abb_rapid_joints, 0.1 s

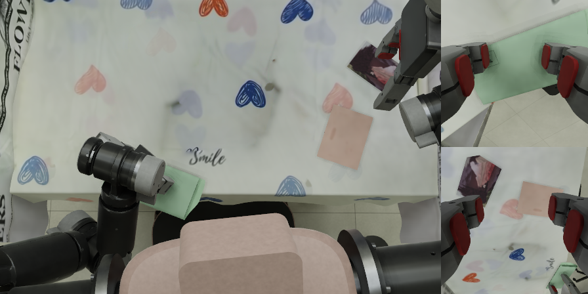R joints -28 92 -111 80 35 -141 -38, 396 -379 158, -10 5 -99, -96 26 11, 106. L joints -101 -122 -55 111 -156 130 22, 269 164 21, 9 -9 -99, -75 -67 -1, 90. Camera 81 16 1173, 19 -2 -98, -11 -99 0
T_ROB_R: MoveAbsJ [-28.0,91.8,-111.2,80.4,35.2,-140.9,-37.8], vmax, fine, tool0;
T_ROB_R: g_MoveTo 106.0;
T_ROB_L: MoveAbsJ [-101.1,-122.2,-55.4,111.2,-156.1,129.9,21.7], vmax, fine, tool0;
T_ROB_L: g_MoveTo 89.7;

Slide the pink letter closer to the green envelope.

T_ROB_R: MoveAbsJ [-30.2,91.5,-112.0,81.6,36.2,-140.3,-25.6], vmax, fine, tool0;
T_ROB_L: g_MoveTo 89.3;
